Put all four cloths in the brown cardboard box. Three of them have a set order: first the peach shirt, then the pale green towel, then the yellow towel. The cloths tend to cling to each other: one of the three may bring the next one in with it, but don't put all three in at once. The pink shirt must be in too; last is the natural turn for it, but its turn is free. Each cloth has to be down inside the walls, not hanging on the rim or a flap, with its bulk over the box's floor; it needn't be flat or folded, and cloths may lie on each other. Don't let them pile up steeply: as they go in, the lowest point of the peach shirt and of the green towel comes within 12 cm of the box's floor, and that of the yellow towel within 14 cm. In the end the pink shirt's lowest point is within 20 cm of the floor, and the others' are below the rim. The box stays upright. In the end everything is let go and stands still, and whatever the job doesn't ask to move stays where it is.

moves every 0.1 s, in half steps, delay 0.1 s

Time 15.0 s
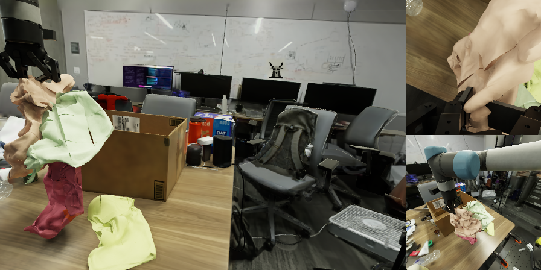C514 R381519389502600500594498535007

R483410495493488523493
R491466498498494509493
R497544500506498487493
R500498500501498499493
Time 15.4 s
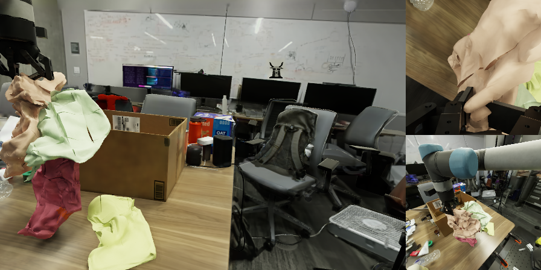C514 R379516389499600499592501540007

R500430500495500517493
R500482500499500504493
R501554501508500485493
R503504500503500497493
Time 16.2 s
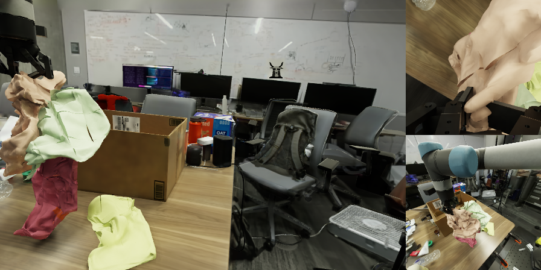C514 R379514389497600498592503540007

R503516500505500494493
R503512500504500496493
R500504500
hold
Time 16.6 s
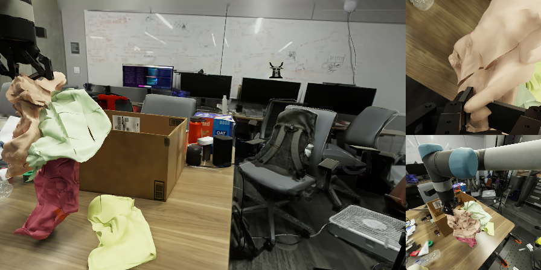C514 R379517389500600499592501540007

R500496500
R500494500
R500494500
R500496500
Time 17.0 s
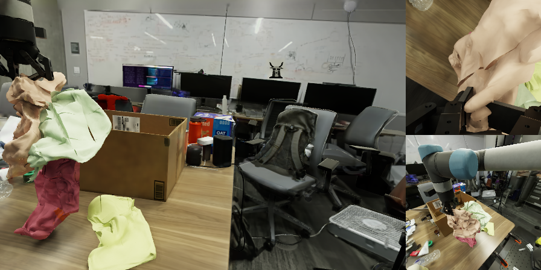C514 R379516389500600500592500540007

hold
hold
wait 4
R500480497
R498458496503500500493
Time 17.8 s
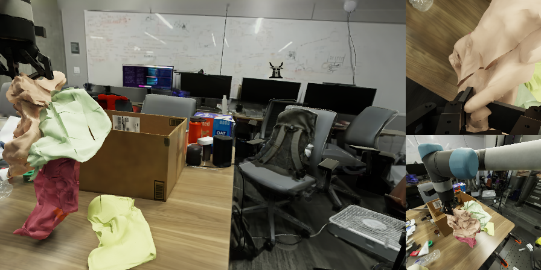C514 R379516389500600500592500540007

R498424493504502501493
R498394490507502501493
R498364487510502501493
R497342486511500502493
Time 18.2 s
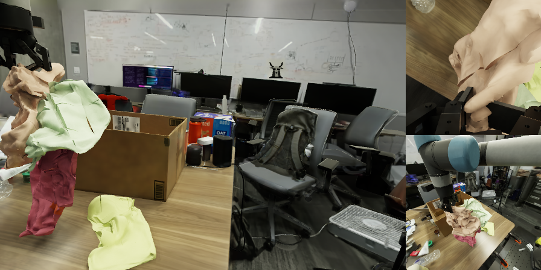C514 R379507388500600502592500540007

R497326486514500502493
R497318486514500502493
R497314486519500503493
R497312489521500503493
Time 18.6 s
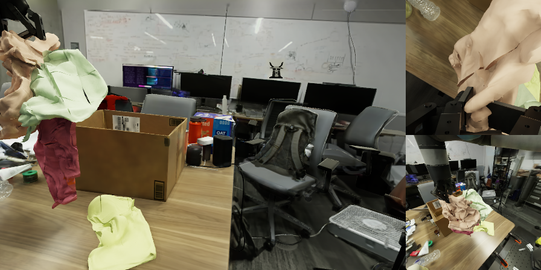C514 R378484386498600508592498540007

R497312492524500503493
R497310494526500504493
R497314494527500503493
R497320497527500503493
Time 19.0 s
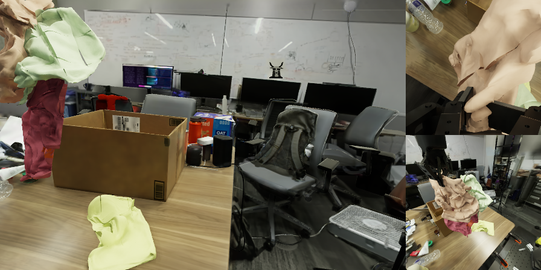C514 R378461386497598519592495539007

R497342500523500502493
R499362501520500502493
R499404501513500501493
R499440501507500501493
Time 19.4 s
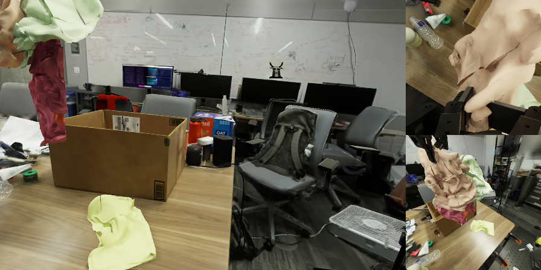C514 R378444385496596527592493539007

R499470501
R499488504
R499498504
R499504504
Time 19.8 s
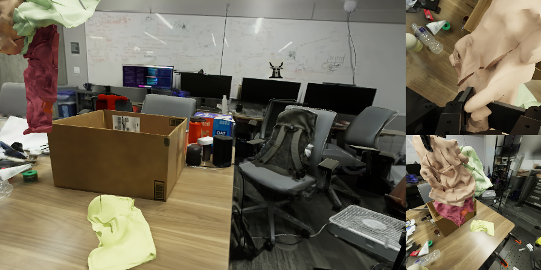C514 R378440385495596529592493539007

R499506504
R500506503
R499504501
hold
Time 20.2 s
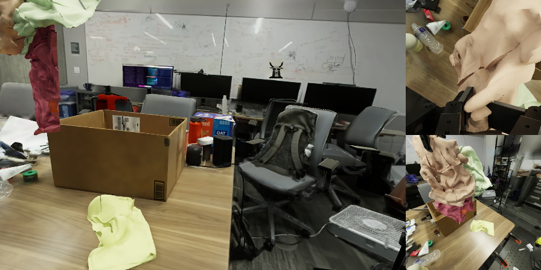C514 R377440386496596529592493539007

hold
hold
hold
hold
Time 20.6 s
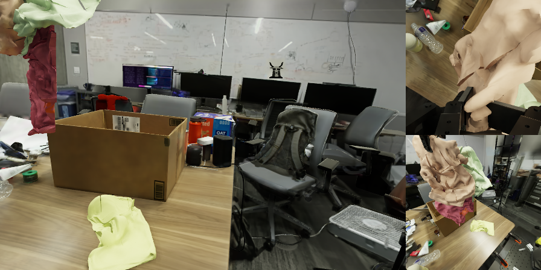C514 R377441386496596528592493539007

hold
hold
hold
hold
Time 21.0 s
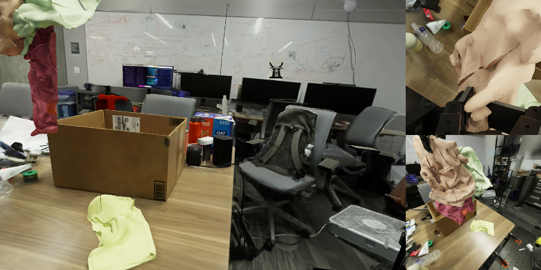C514 R377441386496596528592493539007

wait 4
R504496520506500500493
R509494541508502500493
R515492573516502501493
R522492604520502499493
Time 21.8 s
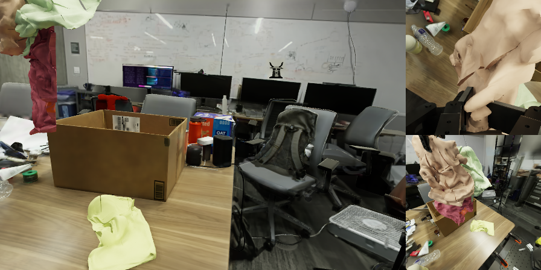C514 R377440388496595531592492538007

R528490639525502499493
R533488663531502499493
R538492681534502498493
R541496692535502500493
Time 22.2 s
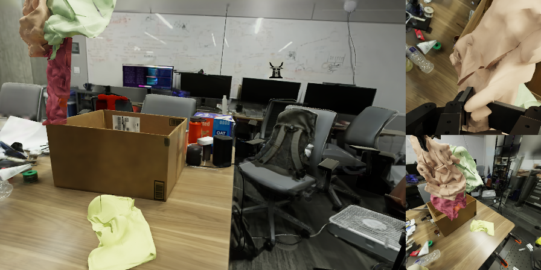C514 R380439404496591541592488537007

R546508696533500500493
R549518699530500500493
R550540692527500500493
R547558686521500500493
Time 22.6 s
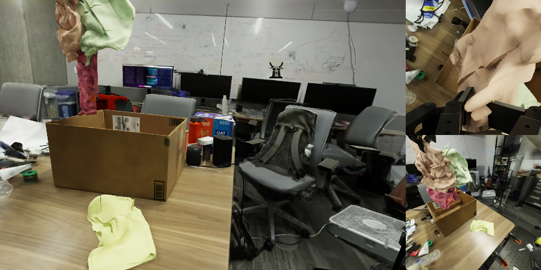C514 R385439427496585553592483535007

R540594664511500499493
R532622643500500500493
R524650619490500499493
R516670601484500499493
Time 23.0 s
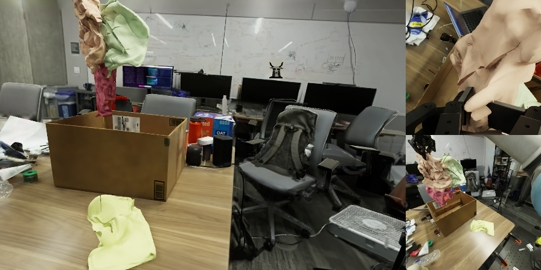C514 R389450446496582556592482534007

R511682586480502498493
R508690578477502498493
R506694571474502498493
R506698565472500498493
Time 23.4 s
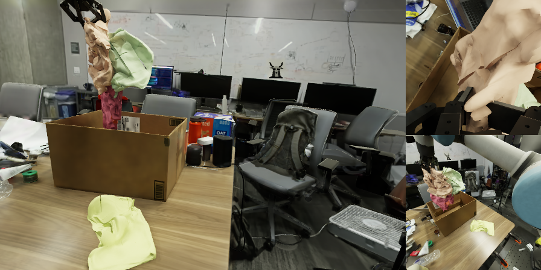C514 R390474457496587549592484535007

R506700559470500497493
R507702555470500497493
R512698552470500497493
R516692550472500498493
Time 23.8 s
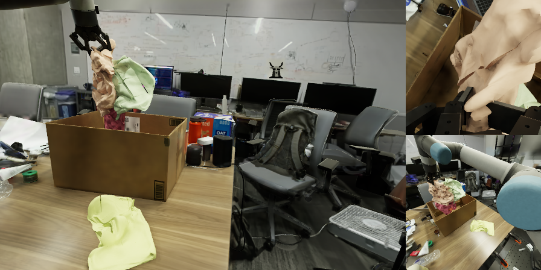C514 R390494463497592539592487537007

R525680547474500498493
R530670544477500498493
R537654539482500499493
R540644536483500498493
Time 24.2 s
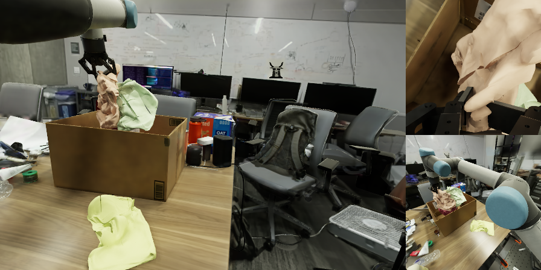C514 R392515468498595530592490538007

R543630533484500499493
R541620532487502499493
R538608529489502501493
R537598528490502499493
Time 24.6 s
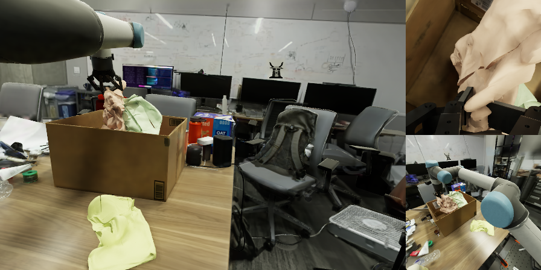C514 R396529472498597524592492539007

R534588525490500499493
R532582524492500500493
R531574520492500500493
R529570518492500500493
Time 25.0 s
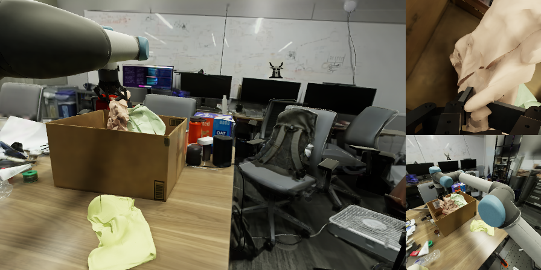C514 R400540475498598521592493539007

R526564516493500499493
R525558514493500499493
R519544512
R515532508
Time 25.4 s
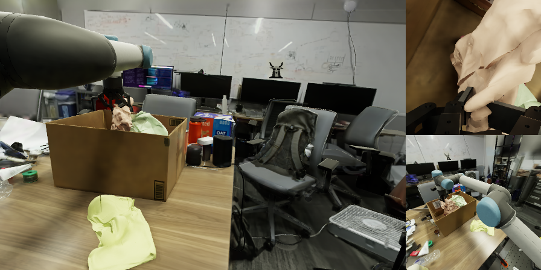C514 R402545477499598519592494539006

R512524505
R510518504
R510514501
R508512500
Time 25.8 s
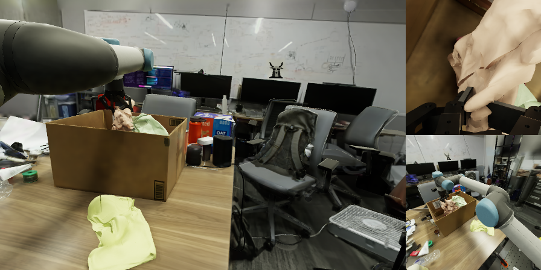C514 R402547477499598518592494539006

R508510500
R506510500
R503508500
R501506499
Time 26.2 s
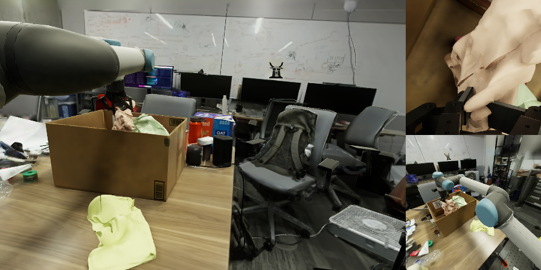C514 R404548477499598517592494539006

hold
hold
hold
hold
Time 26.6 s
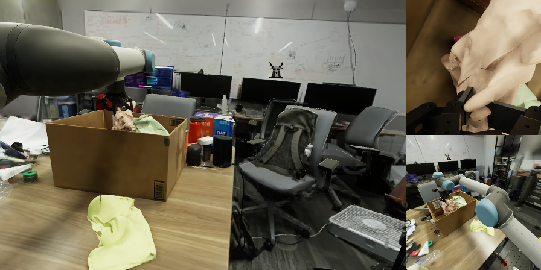C514 R404548477499599517592494539006

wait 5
R499502499
R500504500
R500506500
R500506500500500503494
R500508500
R501508499
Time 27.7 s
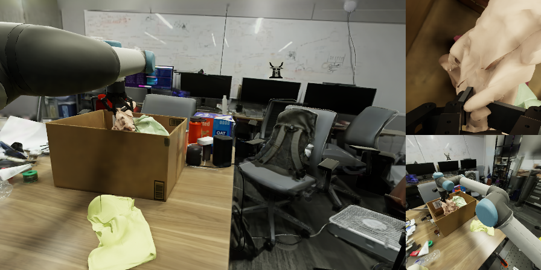C514 R404549478499598517592494539006

R500508497
R500508497497500503494
R500500500500500500494
hold
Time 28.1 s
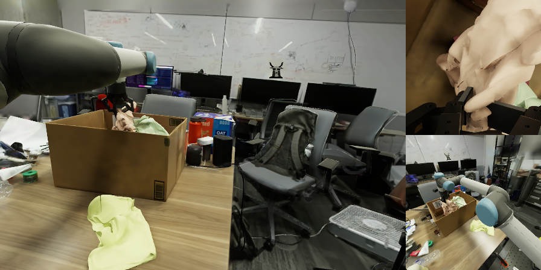C514 R404549478498598518592495539006

hold
hold
hold
hold
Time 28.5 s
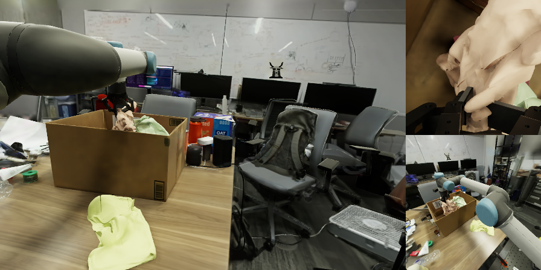C514 R405550478498598517592495539006

hold
hold
hold
hold
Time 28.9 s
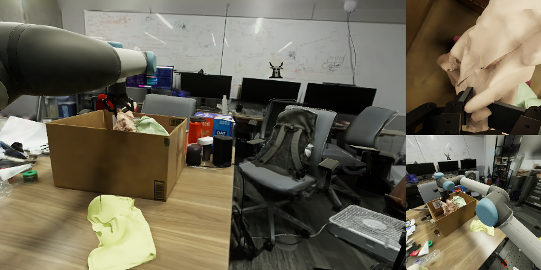C514 R404550478498598517592495539006

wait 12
R499498499
hold
R497500497
R496500496
R494500495
R494500495
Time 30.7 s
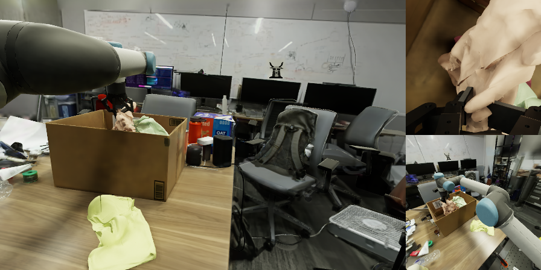C514 R404550477498598518592495539006

R494502495
R494502495
R494502495
R494502495
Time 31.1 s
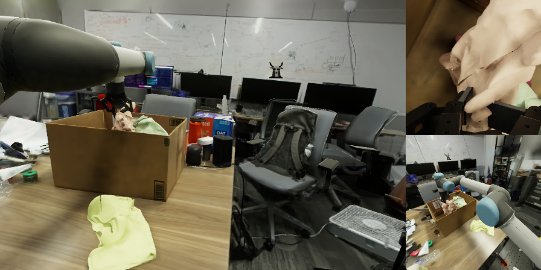C514 R403550477498598518592495539006

R494502495
R493502493
R493504493
R493504493
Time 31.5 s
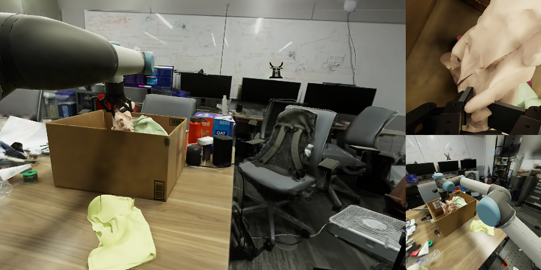C514 R403550476498598518592495539006

R493504493
R493504493
R493504493
R494506495
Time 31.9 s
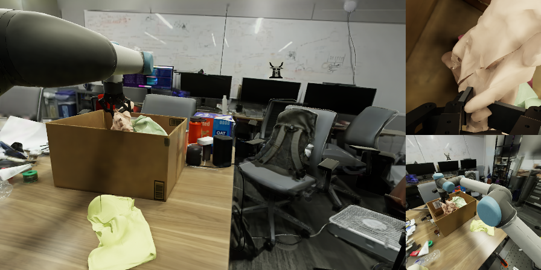C514 R402550475498598518592495539006

R494506495497500500494
R494506495
R493506493
R493508493
